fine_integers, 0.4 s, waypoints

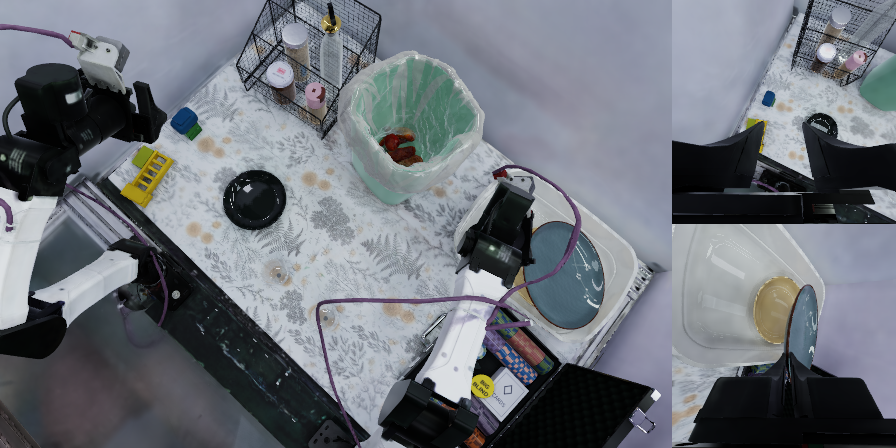R 533 -283 177, 61 -41 -67, 29 -68 68, 5. L 247 411 301, 75 33 -57, 40 -91 1, 59. Camera 188 -95 963, 18 16 -97, 66 -75 0
53325,-28277,17673,23194,6810,6853,505,24718,41087,30056,-25757,-5503,-13452,5861

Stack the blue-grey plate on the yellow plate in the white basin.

56709,-29192,19150,22341,6572,7859,0,24665,41053,29988,-25789,-5310,-13466,5942
